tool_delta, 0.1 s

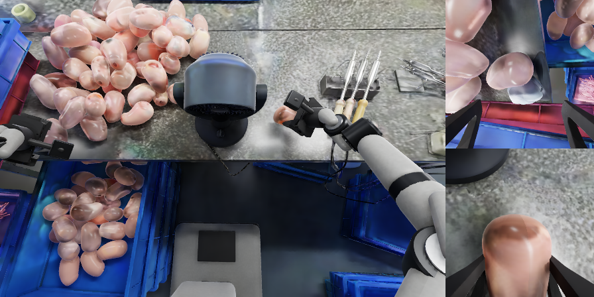R 200 635 326, -50 76 42, 47 -17 87, 50. L -518 543 212, -31 91 26, -28 17 -94, 75. Camera 705, -2 94 33, 100 2 0

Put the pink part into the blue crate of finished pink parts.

R492480487501498502486 L500500500500500500501
